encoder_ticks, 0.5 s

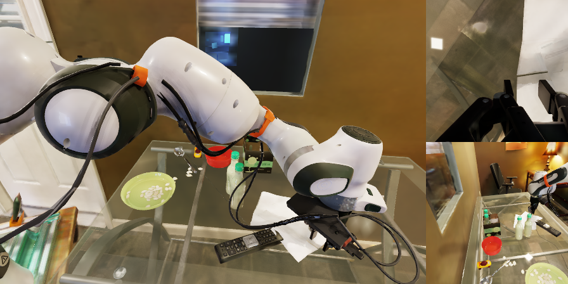R joints -8 60 -7 -67 10 130 -25, 759 -156 17, 5 2 -100, -16 99 1, 36. Camera 333 -388 546, 35 80 -50, 92 -39 1
1958,2734,1973,1290,2158,3528,1759,36

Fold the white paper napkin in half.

1963,2729,1970,1269,2154,3553,1764,0
